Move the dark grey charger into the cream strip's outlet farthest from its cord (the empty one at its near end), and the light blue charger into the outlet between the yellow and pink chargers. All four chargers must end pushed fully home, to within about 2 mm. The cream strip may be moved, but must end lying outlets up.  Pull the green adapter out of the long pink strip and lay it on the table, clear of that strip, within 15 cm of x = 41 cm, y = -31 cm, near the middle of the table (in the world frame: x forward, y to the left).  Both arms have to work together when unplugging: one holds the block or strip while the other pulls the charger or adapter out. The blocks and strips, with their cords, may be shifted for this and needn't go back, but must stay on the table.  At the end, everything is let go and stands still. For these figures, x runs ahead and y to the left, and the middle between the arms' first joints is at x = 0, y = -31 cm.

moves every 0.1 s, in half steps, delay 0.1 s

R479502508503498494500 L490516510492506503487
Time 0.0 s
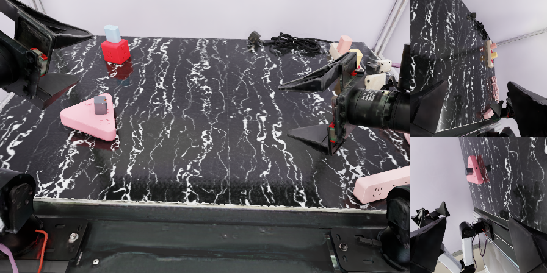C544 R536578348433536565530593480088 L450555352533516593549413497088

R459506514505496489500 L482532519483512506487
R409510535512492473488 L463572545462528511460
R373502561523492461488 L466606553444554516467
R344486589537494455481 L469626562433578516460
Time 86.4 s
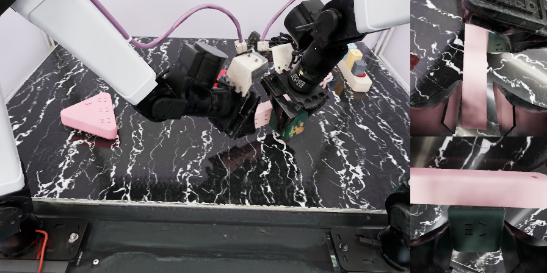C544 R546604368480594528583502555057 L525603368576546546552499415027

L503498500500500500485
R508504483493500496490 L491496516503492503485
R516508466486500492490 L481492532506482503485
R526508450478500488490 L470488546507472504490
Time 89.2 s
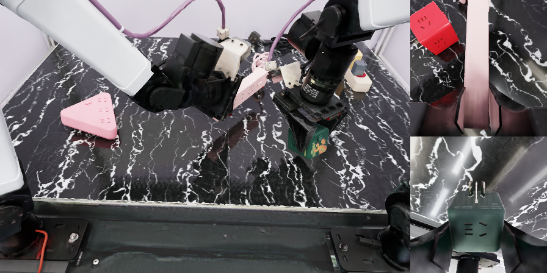C544 R554604353491599506584504554057 L514600380554546570576508436027

L504498498
L504498498
L504498498
L503498500
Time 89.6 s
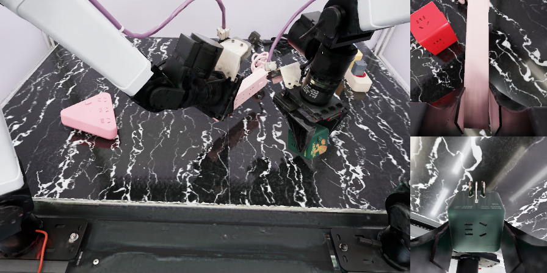C544 R554604353491599506584504554057 L514600380555547570576508435027

hold
hold
hold
hold
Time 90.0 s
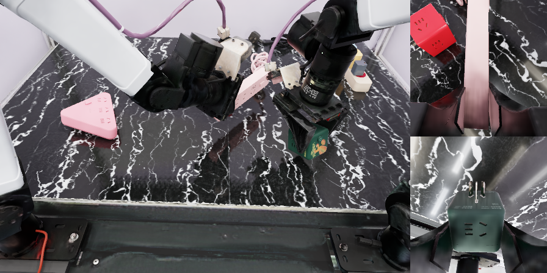C544 R554605353491599505584504554057 L514600380556546569575507435027

hold
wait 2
L497514500
L497528500
L497552500
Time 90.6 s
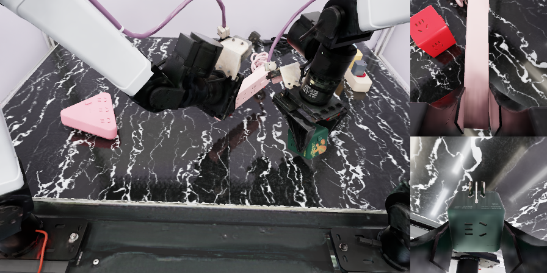C544 R554605353491599506584504554057 L515599380556544570575507435027

L494580497
L490590496496500507490
L487586493496498510490
L487560493496498510490
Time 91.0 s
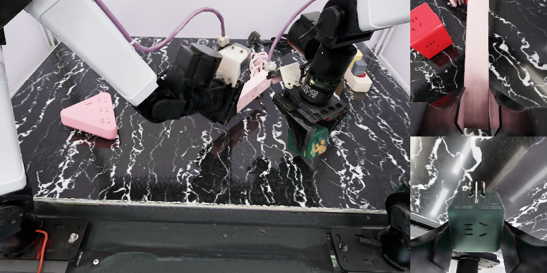C544 R554605353491599506584504554057 L516605381557543570575506435027

L489542495496498507490
L484542493496498510527
L483546492495498511527
L481548491493498513523
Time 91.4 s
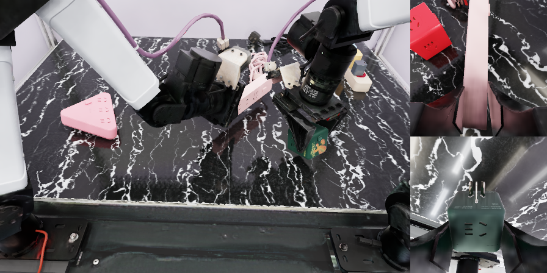C544 R554605353491599506584504554057 L517603382559538572576505435051

L476560485489500517500
R492492509 L471548478488500519500
R485484516501500501490 L470528474488500519500
R466464539504500501490 L456480456489500514500
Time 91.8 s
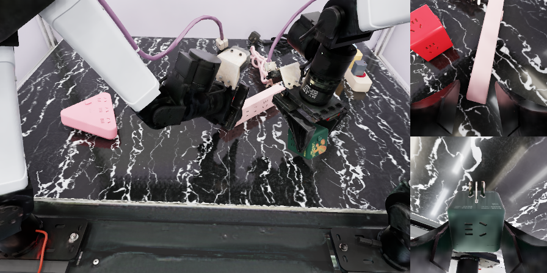C544 R554605353492600505584504554057 L516606381557541571576507435053

R448440561509500503490 L447430439493500510500
R429428581513500504490 L423408404
R417430581513500504490 L408414377
R411442573510502504490 L389454350493502507500
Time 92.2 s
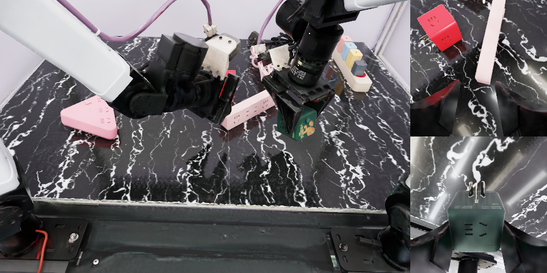C544 R545597365489599511583503556057 L507590372558538572576507436053

R407452569507504504490 L376484343488500513500
R404464566509504505490 L392504375486496515500
R403472565509506505490 L411514410485492516500
R395482561511506505490 L438536452485490519500
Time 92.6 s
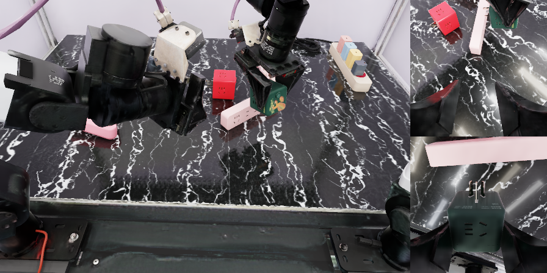C544 R533593375488598514583502556057 L495580353562534571574505433053

R391490559513506507490 L454552473485492522500
R387502555512506508490 L468556484488494522500
R385508554513506510490 L477546486489496517500
R384520553514506511490 L484536488490498513500
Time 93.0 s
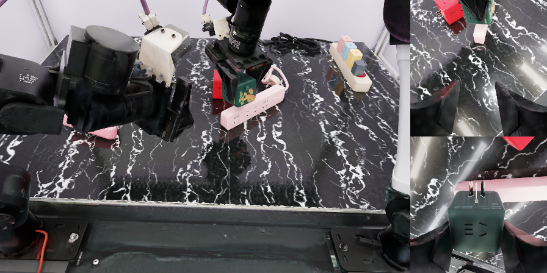C544 R516596385486597518582501557057 L490582350557540572576508435053

R380526551517506514490 L487530488490498510500
R380536546516506515490 L491524489493500507500
R381540544517506517490 L494518492494500506500
R398538538517506517490 L496510496
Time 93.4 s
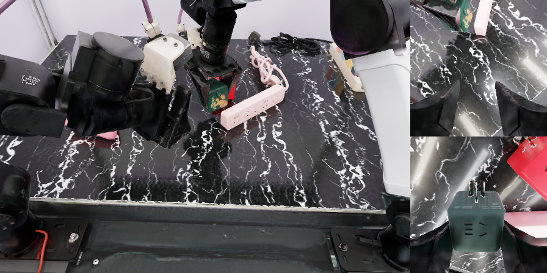C544 R503604389485597520583501556057 L488585349556544571576508435053

R417532532516506515490
R441512527515506514490
R454498528515506514490 L501496501
R462496522512504511523 L501496501
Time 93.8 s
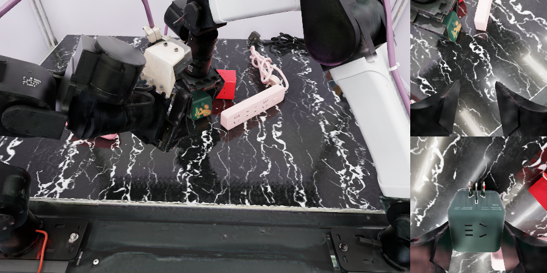C544 R495612391482596524583502556058 L488586348555546570576509435053

R469496515509502508523 L501496501
R475494512507502507520 L503496500
R478492509506502506500 L503496500
R479476508506502506500 L501496501
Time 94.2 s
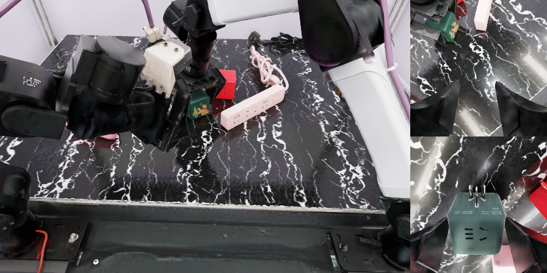C544 R493612393481595526583502555079 L488586348555546570576509435053

R479460508504502504500 L501496501
R480422506504502504500 L503496500
R485390505 L503496500
R493398496 L501496501
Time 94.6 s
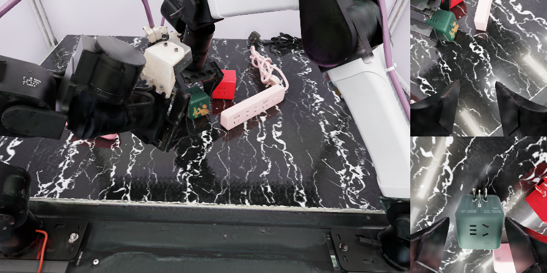C544 R491606395478594528584503555079 L488586348555546570576509435053

R500418489 L501496501
R508462480494500494500 L501496501
R511488477493500493500 L503496500
R507500481494500494500 L503496500
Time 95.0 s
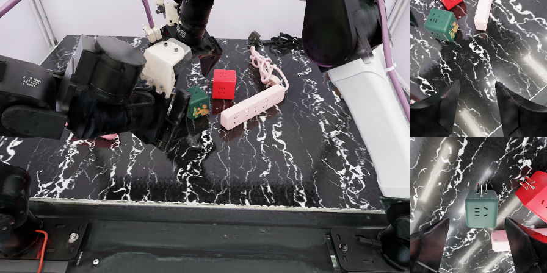C544 R490594396477593529584503555079 L488586348555546570576509435053

R501500487 L503496500
R498498490
R497498492
R497498494
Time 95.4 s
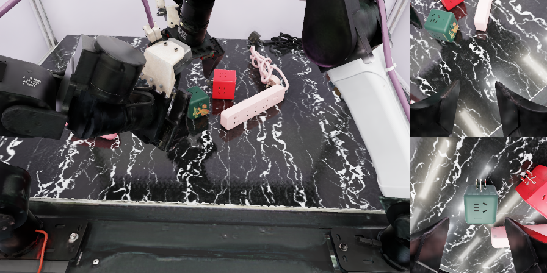C544 R491594395478594528584503555079 L488586348555545570576508435053

R497496497
R497496500
R499496504
R499496504
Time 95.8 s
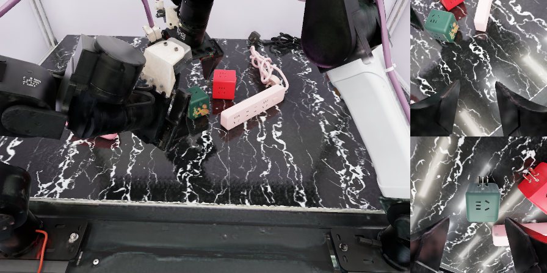C544 R490594394479594528584503555079 L488586348555545570576508435053

hold
hold
hold
hold
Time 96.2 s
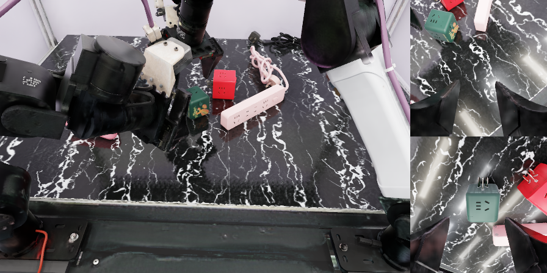C544 R490594394479594528584503555079 L488586348555545570576508435053

hold
hold
hold
hold
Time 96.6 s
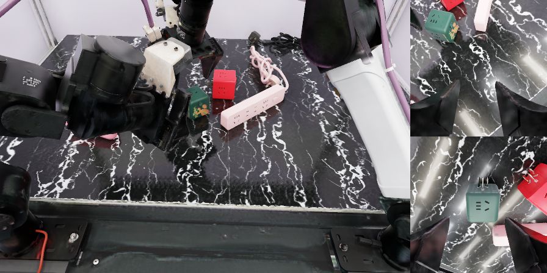C544 R490594394479594528584503555079 L488586348555545570576508435053

hold
hold
hold
hold
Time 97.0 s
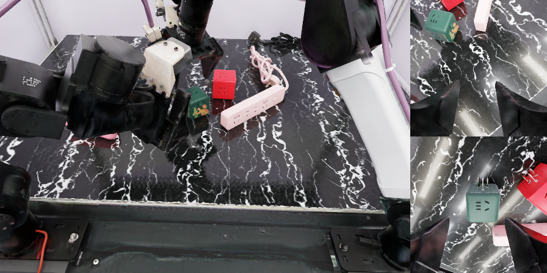C544 R490594394479594528584503555079 L488586348555545570576508435053

hold
hold
hold
hold
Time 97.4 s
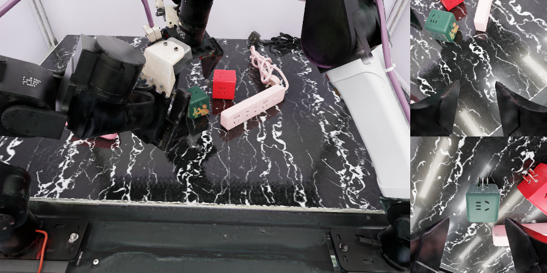C544 R490594394479594528584503555079 L488586348555545570576508435053

done
